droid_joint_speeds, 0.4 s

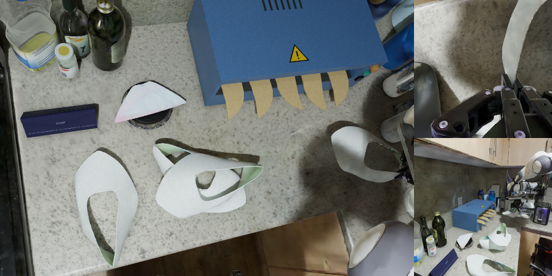R joints -29 42 -21 -88 6 121 41, 447 -509 113, -19 -1 -98, 98 -4 -19, 6. Camera 301 203 953, 27 -23 -94, -6 -97 22

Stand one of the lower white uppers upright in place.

[0.06, -0.04, -0.10, -0.09, 0.17, -0.04, 0.57, 0.99]
